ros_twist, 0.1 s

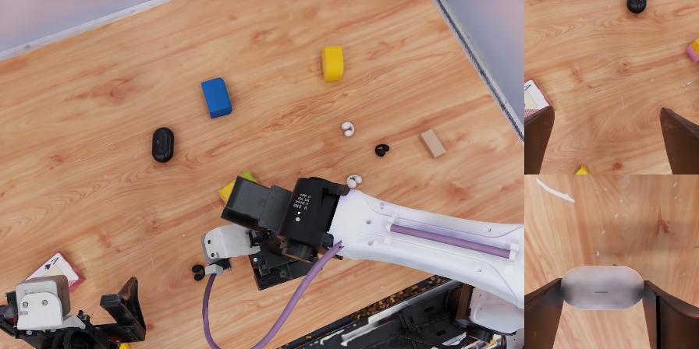R 208 -76 59, -1 21 -98, 100 -8 -3, 68. L 245 197 169, 85 -29 -44, -29 -95 7, 91. Camera 157 -6 755, 24 -10 -96, -39 -92 0

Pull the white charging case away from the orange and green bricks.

right_twist: {linear: {x: -0.006, y: -0.007, z: -0.056}, angular: {x: 0.00, y: 0.00, z: 0.00}}
right_gripper: {position: 0.055}
left_twist: {linear: {x: 0.000, y: 0.000, z: 0.000}, angular: {x: 0.00, y: 0.00, z: 0.00}}
left_gripper: {position: 0.091}
